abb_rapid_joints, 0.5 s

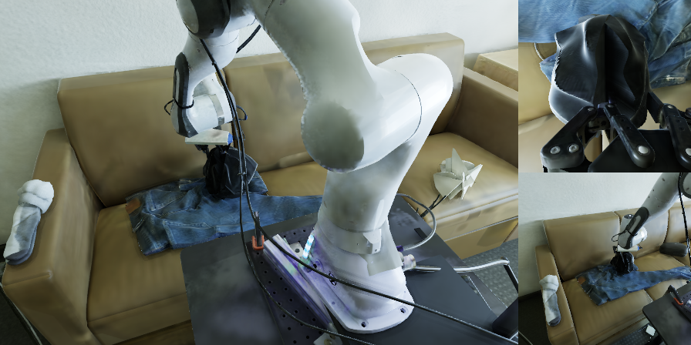R joints 23 59 -9 -101 9 167 31, 625 131 201, 13 -6 -99, 39 92 0, 45. Camera -319 281 918, 72 -24 -65, -32 -95 0
MoveAbsJ [23.4,59.5,-9.3,-101.5,9.3,167.2,31.3], vmax, fine, tool0;
g_MoveTo 44.6;

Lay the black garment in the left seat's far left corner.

MoveAbsJ [23.4,59.9,-9.3,-100.8,9.3,167.0,31.2], vmax, fine, tool0;
g_MoveTo 0.0;
